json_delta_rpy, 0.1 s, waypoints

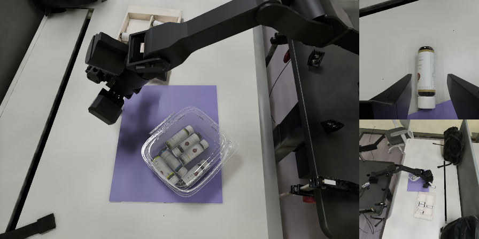R 648 30 64, 62 -12 -78, -29 -95 -8, 33. Camera 437 349 577, 5 -45 -89, -100 -7 -2

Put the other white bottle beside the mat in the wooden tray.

{"arm": {"position": {"x": 7.0, "y": 0.2, "z": -13.2}, "rotation": {"roll": -0.1, "pitch": -0.1, "yaw": 0.7}, "grip": 0.38}}
